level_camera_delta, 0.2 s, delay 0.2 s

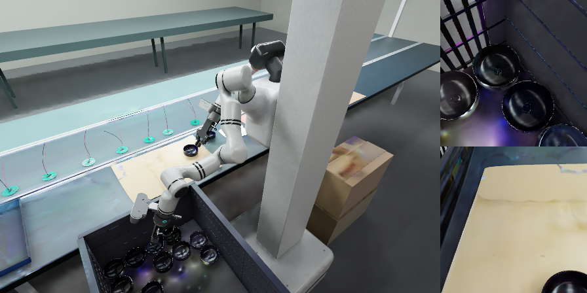R -108 720 970, -50 77 -40, -62 1 79, 13. L -249 833 516, -36 93 -1, 0 1 100, 13. Camera 790, 0 60 80, 100 0 0

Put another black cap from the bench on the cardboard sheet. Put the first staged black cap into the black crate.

R519497545501524501499 L523465520500519501501
